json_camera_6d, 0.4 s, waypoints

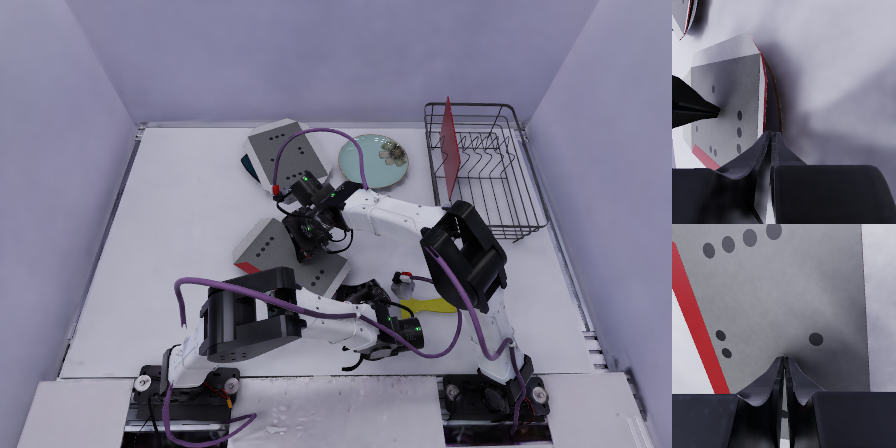R -82 72 904, -51 37 78, 66 -42 62, 0. L 16 144 873, -14 -52 84, 57 65 50, 0. Camera 855, 1 -52 -85
{"right": {"position": [-0.082, 0.072, 0.904], "rotation": [-0.559, -0.829, 0.027, 0.657, -0.422, 0.624], "gripper": 0.000}, "left": {"position": [0.016, 0.144, 0.873], "rotation": [0.809, -0.549, -0.211, 0.572, 0.652, 0.497], "gripper": 0.000}}

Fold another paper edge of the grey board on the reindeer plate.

{"right": {"position": [-0.067, 0.095, 0.917], "rotation": [-0.593, -0.799, 0.099, 0.679, -0.429, 0.596], "gripper": 0.000}, "left": {"position": [-0.011, 0.128, 0.861], "rotation": [0.871, -0.479, -0.111, 0.443, 0.666, 0.600], "gripper": 0.000}}
